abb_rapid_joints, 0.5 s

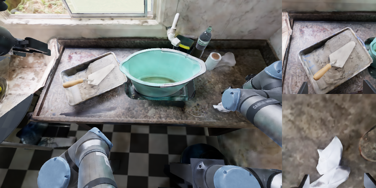R joints -92 -86 -136 -48 90 40, 353 -457 56, 0 0 -100, -67 -74 1, 87. L joints -43 -54 -111 -86 69 41, 376 373 403, 47 -2 -88, 2 -100 3, 87. Camera 68 -2 743, 43 4 -90, 4 -100 -3
T_ROB_R: MoveAbsJ [-91.9,-85.6,-136.5,-47.9,90.0,39.9], vmax, fine, tool0;
T_ROB_R: g_MoveTo 87.2;
T_ROB_L: MoveAbsJ [-43.3,-53.6,-111.4,-85.6,69.3,40.9], vmax, fine, tool0;
T_ROB_L: g_MoveTo 87.3;

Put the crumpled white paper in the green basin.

T_ROB_R: MoveAbsJ [-91.9,-88.1,-137.9,-44.1,90.0,39.9], vmax, fine, tool0;
T_ROB_R: g_MoveTo 87.6;
